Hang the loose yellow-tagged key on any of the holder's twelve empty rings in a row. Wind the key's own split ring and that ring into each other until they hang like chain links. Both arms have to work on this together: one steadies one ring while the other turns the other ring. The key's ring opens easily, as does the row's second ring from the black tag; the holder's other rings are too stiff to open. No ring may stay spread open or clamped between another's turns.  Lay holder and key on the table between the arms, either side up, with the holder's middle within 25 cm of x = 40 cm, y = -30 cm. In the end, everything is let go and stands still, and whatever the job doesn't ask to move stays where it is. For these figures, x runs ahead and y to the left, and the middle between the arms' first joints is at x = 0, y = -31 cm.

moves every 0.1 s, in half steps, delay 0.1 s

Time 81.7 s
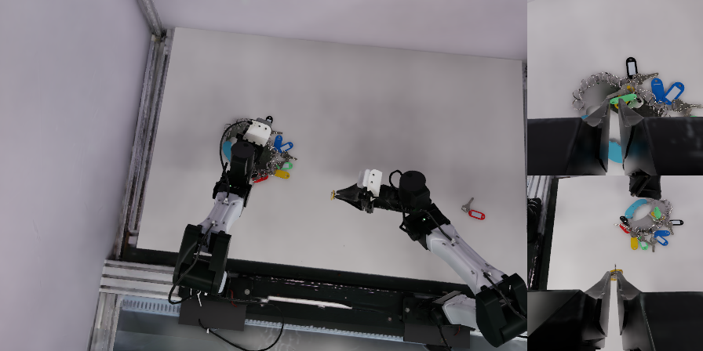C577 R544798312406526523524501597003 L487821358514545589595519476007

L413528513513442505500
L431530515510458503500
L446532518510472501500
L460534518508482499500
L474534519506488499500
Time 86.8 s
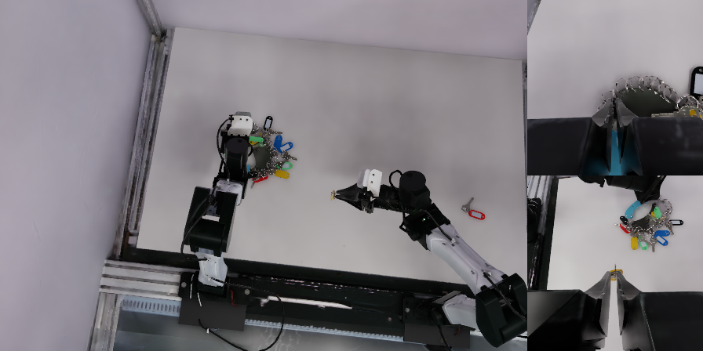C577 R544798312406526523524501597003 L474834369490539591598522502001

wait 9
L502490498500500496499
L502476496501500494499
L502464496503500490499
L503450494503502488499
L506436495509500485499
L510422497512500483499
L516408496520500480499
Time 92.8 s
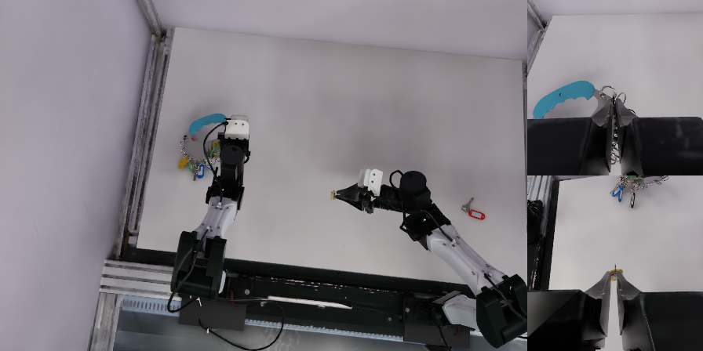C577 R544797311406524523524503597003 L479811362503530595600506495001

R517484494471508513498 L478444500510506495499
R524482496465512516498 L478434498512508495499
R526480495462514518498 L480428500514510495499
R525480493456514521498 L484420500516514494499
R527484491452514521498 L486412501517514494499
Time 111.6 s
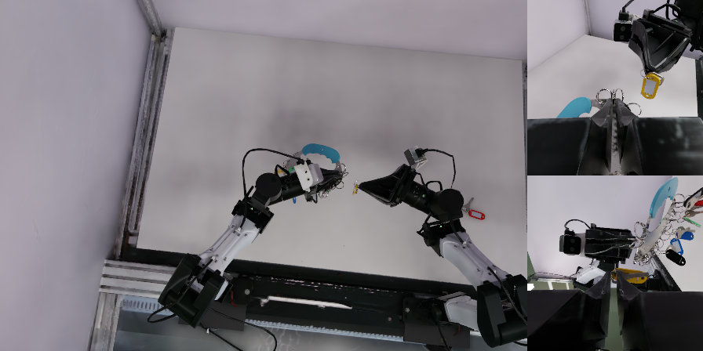C577 R557779314412495547499600508003 L545783320594499533533499406001

R488520505500494500498 L488530503498494502499
R484520506500494500498 L484542504498492504499
R482520504502492502498 L482556502495490507499
R478518502504490502498 L480566502495488507499
R476518502506488501498 L480568504495488507499
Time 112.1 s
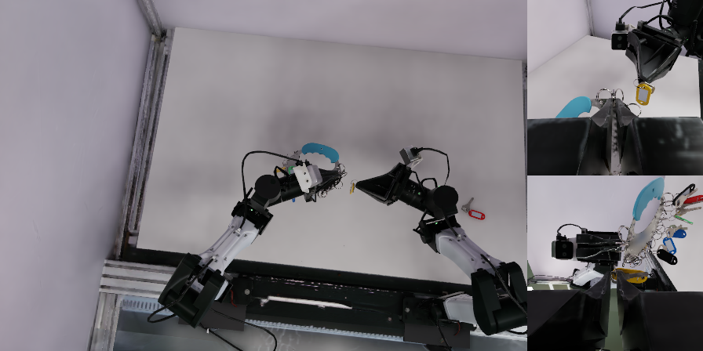C577 R555785316412497546499600505003 L544784320594499535535500406001

R474516503506488501498 L478566504495488507499
R476514502506488503498 L478562504495488507499
R474516501506488503498 L476560504497486506499
R476518500506488501498 L475558507497486506499
R476518500506488501498 L475562507497486506499
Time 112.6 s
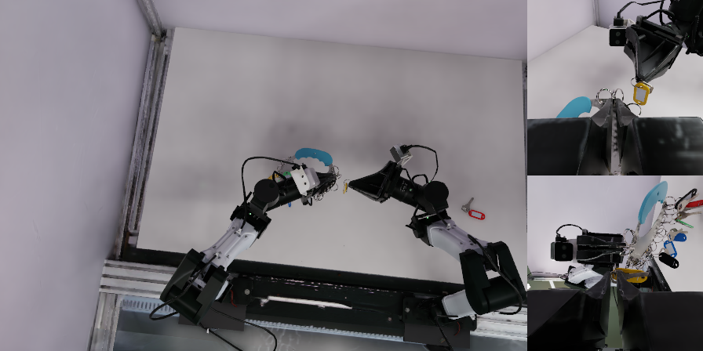C577 R552792318409497541499600505003 L542793321591502540540498409001

R476516500506488501498 L475562507497486506499
R474518503506488503498 L473560507499486506499
R474520501504488502498 L472560505497486506499
R474522501504488502498 L470560505497486506499
R476520500504488502498 L470560505497486506499
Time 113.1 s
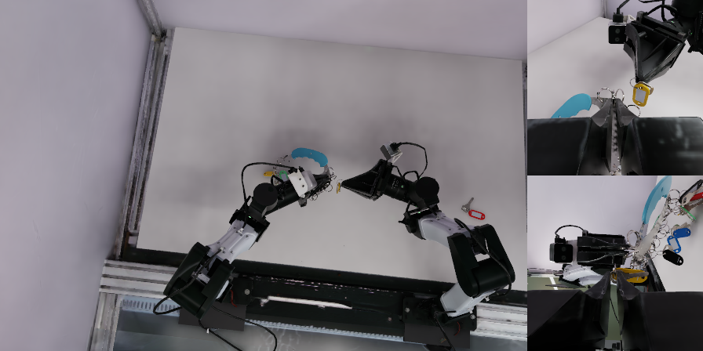C577 R548797319407497537499600504003 L539800322589504545545499411001

R476520500504488502498 L470560505497486508499
R476522500504488502498 L472556503497488506499
R476522499504490502498 L474550501497490506499
R480514498504492502498 L476542500494492505499
R484512498504492502498 L478538498494492505499
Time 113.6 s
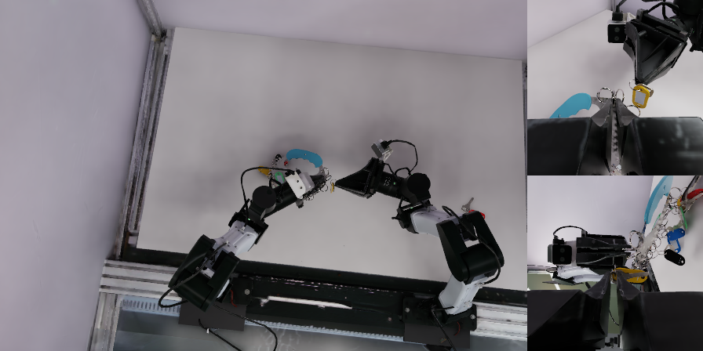C577 R545803321405497532499600505003 L537805323587506549550500413001

R486508497504492502498 L480534498494494505499
R484510498504492502498 L481536496494494505499
R484512498502492502498 L481536494494494505499
R483514496502492502498 L481536494495494507499
R485508495502494502498 L483534492495496507499
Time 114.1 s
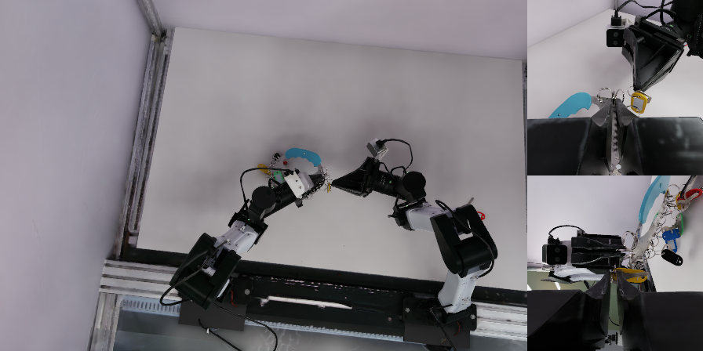C577 R543805321405497530498600506003 L537806324586506551551500414001

R487506495500494502498 L483534494494496505499
R489504495500494502498 L485534491494498505499
R489502495 L485530493494498505499
R491502495 L490520497494498505499
R491500495 L496512498
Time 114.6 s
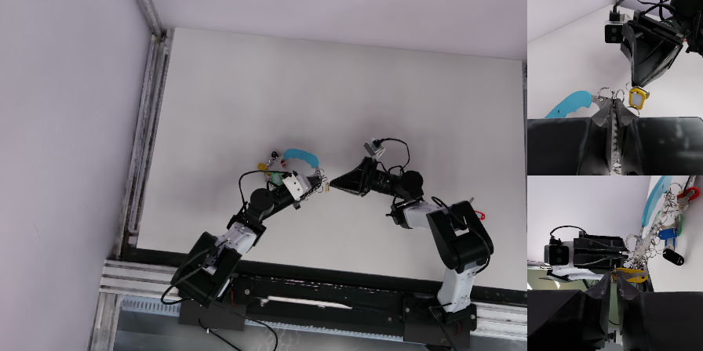C577 R543807322404496529498600506003 L535808323585507552552501415001

R491498495 L498512496
R491498495 L498512496
R493500495 L498510496
R498502496 L498510496
R500502498 L498510496
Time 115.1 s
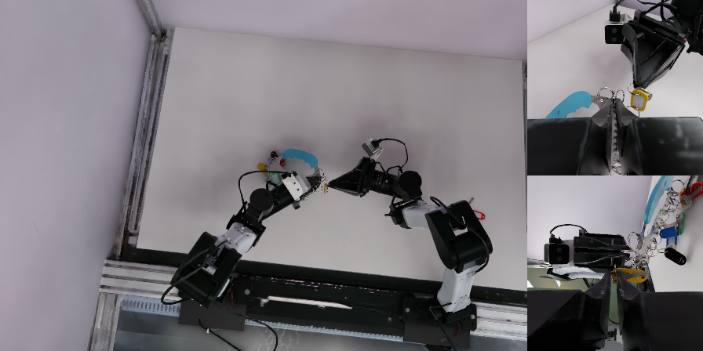C577 R541806321404496527497600506003 L535808323585507552552501415001

L498510496
L500508496
L500506498
L500506498
L500504498
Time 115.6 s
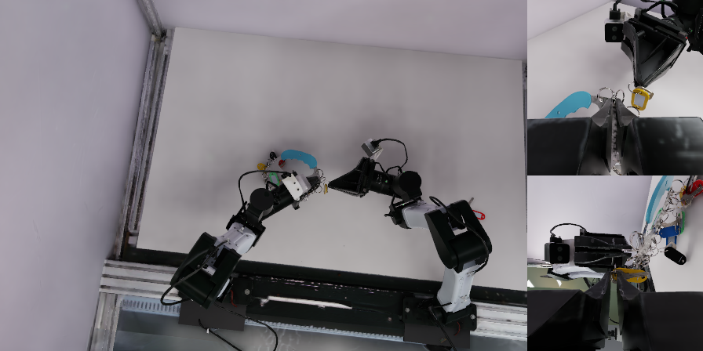C577 R541806321404496527497600506003 L535809323585509552552500415001

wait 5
R498504502
R496508504
R493512507
R491514509
R491510507
